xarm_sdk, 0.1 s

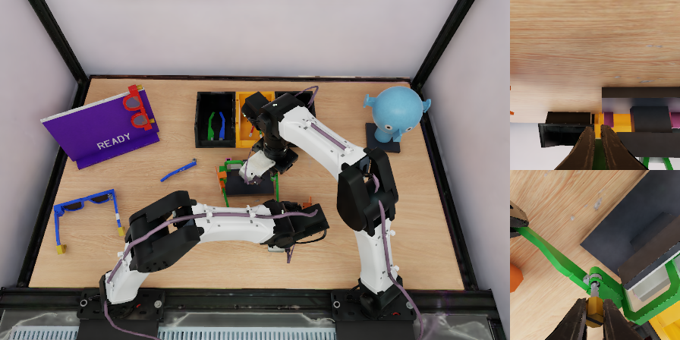R 324 -63 120, 2 0 -100, 68 73 1, 12. L 241 -78 65, 69 0 -73, -1 100 -1, 5. Camera -164 -6 964, 50 -1 -87, 0 -100 1
right.set_servo_cartesian([323.8, -63.4, 120.1, 179.4, 0.9, 136.9])
right.set_gripper_position(106)
left.set_servo_cartesian([241.1, -77.7, 64.9, -179.1, 43.3, -178.6])
left.set_gripper_position(50)

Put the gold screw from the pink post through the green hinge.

right.set_servo_cartesian([326.7, -64.8, 117.3, 179.9, 0.5, 136.7])
right.set_gripper_position(0)
left.set_servo_cartesian([241.8, -75.5, 63.9, -179.5, 43.8, -178.5])
left.set_gripper_position(0)
